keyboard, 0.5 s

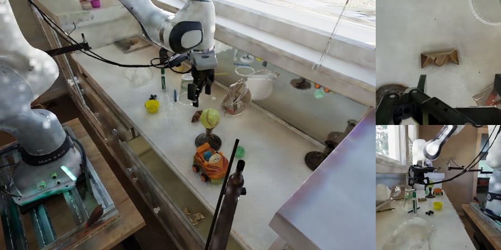R 54 509 678, 5 100 -2, 55 -1 84, 88. Camera 587, 0 69 73, 100 0 0

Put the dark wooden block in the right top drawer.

> a5 s13 q3
